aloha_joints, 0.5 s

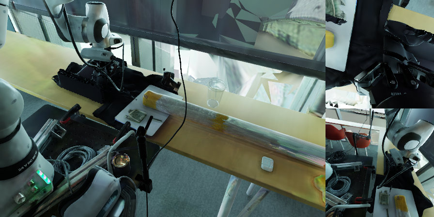R joints 0 31 13 -121 -11 149 4, 553 132 100, -4 0 -100, -28 96 1, 24. Camera -152 -544 745, 66 34 -67, 47 -89 0
[-0.002, 0.535, 0.224, -2.104, -0.185, 2.599, 0.070, 0.27]

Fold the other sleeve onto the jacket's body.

[-0.041, 0.354, 0.276, -2.125, -0.119, 2.442, 0.030, 0.00]
